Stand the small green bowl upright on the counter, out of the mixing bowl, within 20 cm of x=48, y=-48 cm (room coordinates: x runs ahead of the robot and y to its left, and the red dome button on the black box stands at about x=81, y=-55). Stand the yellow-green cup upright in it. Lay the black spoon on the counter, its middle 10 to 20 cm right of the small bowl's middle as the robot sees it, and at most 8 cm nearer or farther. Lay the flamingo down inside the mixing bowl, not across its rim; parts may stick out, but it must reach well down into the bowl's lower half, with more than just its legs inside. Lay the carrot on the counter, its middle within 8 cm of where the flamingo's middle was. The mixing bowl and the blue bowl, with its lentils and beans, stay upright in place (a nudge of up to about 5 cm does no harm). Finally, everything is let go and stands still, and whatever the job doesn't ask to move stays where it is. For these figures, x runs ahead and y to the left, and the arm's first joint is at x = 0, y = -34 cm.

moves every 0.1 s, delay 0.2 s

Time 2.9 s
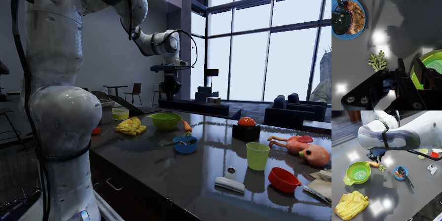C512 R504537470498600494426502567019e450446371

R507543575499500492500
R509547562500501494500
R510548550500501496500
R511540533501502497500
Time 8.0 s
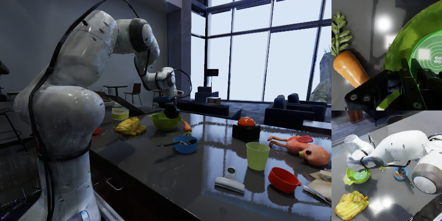C512 R509579498509599493426511567008e462469399

R498461500504499505493
R498444500508499510493
R500431497513499517494
R502424494516499520500
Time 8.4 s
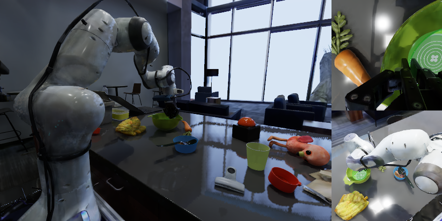C512 R508574499507600496426508567005e462467397

R505436489515499518500
R506450487513499515500
R501470490508498510497
R496484496505498506497
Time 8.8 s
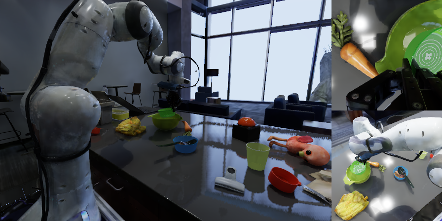C512 R511556497490599510427486567003e463460389

R493491502503498504497
R492493506502498503497
R495491506502498502497
R498490506503499502497
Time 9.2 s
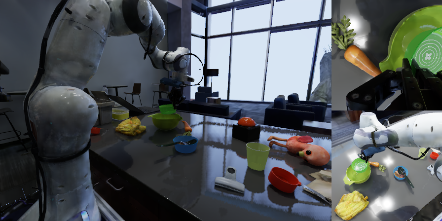C512 R511553494485598513428480567003e464457384

R499490505
R501492504
R503494503
R503498502
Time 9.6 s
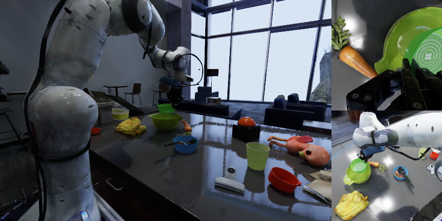C512 R509551495484597515428478565003e463457384

R503500501
hold
hold
R500501502
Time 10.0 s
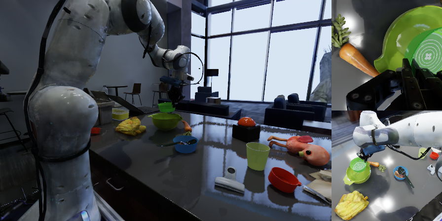C512 R510550495484597516428477565003e463457384

R499502502
R500502502
R500502502
R500502502
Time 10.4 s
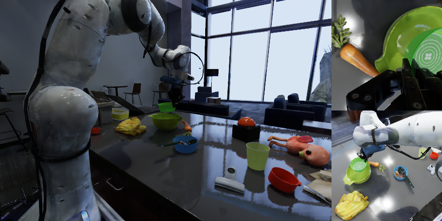C512 R510550495483597516428477565003e463457384

R500502502
R500501502
hold
hold
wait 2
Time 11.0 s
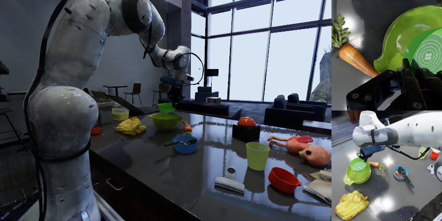C512 R510551496483597516428477565003e463457384

hold
R507501490
R514502482
R527504465
R536506450
R544507435499499500497
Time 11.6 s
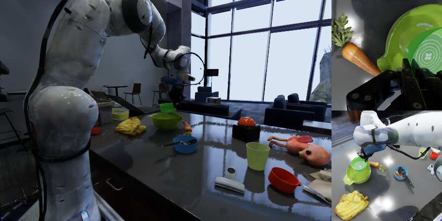C512 R513551494484597516428477565003e464457384

R547506425
R545504421
R543503422
R541503423
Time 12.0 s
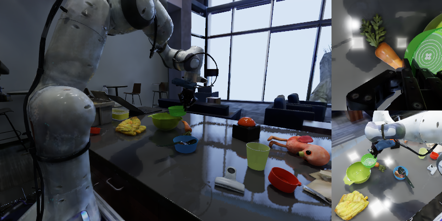C512 R529554479484598515427478565003e467456380

R540504424
R540505425
R540506425
R540507426
